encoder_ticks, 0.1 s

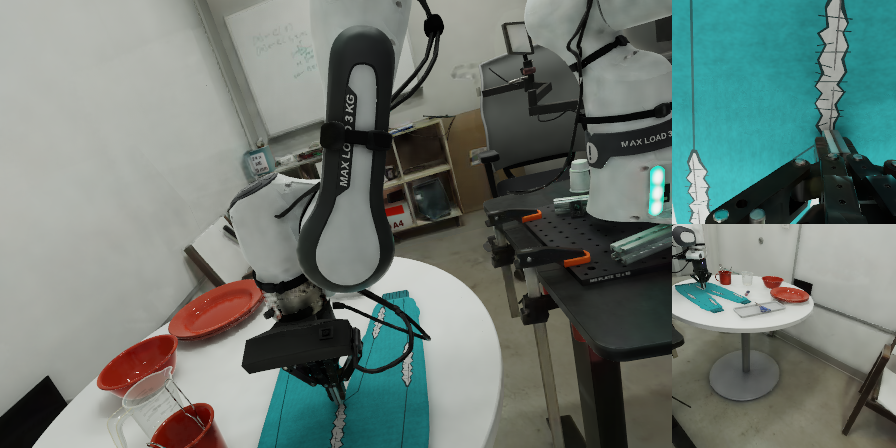R joints 40 45 -15 -116 21 157 101, 530 215 28, 0 -3 -100, 100 -2 0, 1. Camera 346 679 439, 21 -93 -30, -95 -11 -30
2498,2555,1876,730,2283,3833,3193,1

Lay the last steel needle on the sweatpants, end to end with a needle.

2498,2555,1876,730,2283,3833,3193,16
